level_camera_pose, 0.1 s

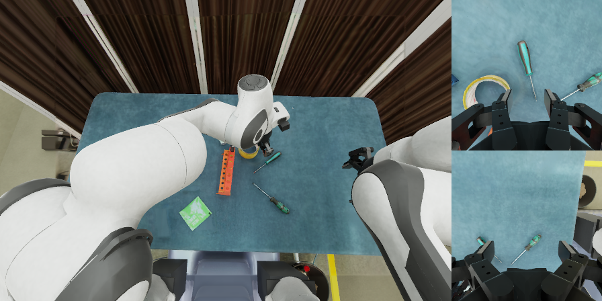R 331 538 103, 0 100 0, 1 0 -100, 85. L 138 709 270, 23 96 -14, 35 -21 -91, 43. Camera 848, 0 94 34, 100 0 0
R583635276500600500501500400085 L534677318523596486535479409043

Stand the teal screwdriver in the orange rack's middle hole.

L540680319510599486545483412043
